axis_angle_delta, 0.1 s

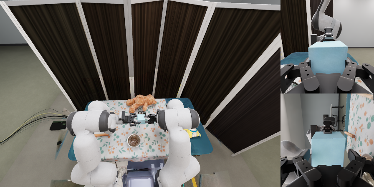R 433 -65 211, -4 100 -1, 0 -1 -100, 85. L 435 -15 214, 2 -100 0, -100 -2 1, 59. Camera -120 -7 1131, 70 -2 -71, -2 -100 1

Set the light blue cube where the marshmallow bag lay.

right position: 0.3 1.8 0.2; rotation: 0.40 0.33 -0.86 1.3; gripper: 8.5
left rotation: -0.95 0.23 0.20 0.1; gripper: 1.9
